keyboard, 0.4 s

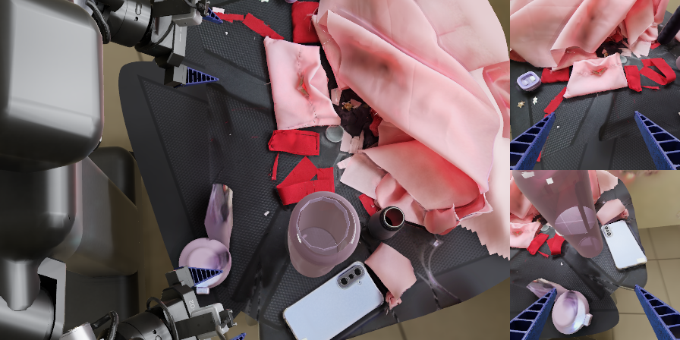R -40 1206 32, 69 63 36, 35 16 -93, 103. L -68 1216 462, 79 61 -6, -6 -2 -100, 103. Camera 1368, 0 98 20, 100 0 0

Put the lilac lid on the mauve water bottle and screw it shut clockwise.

R> a43 f29 w33 i2 q19 j18
